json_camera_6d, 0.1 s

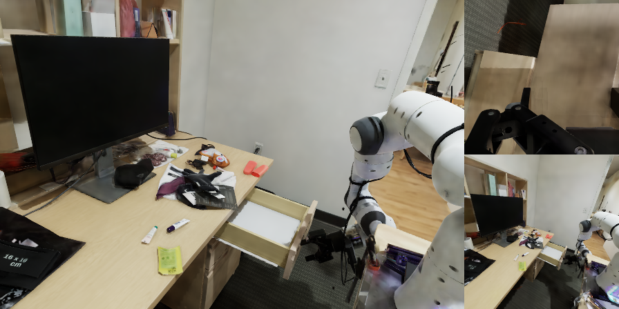R 277 380 1114, -93 33 14, -36 -84 -40, 84. Camera 597, 12 -90 -42
{"arm": {"position": [0.277, 0.380, 1.114], "rotation": [0.015, 0.423, -0.906, -0.356, -0.845, -0.400], "gripper": 0.084}}

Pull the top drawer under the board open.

{"arm": {"position": [0.301, 0.409, 1.110], "rotation": [0.035, 0.429, -0.902, -0.416, -0.815, -0.404], "gripper": 0.083}}
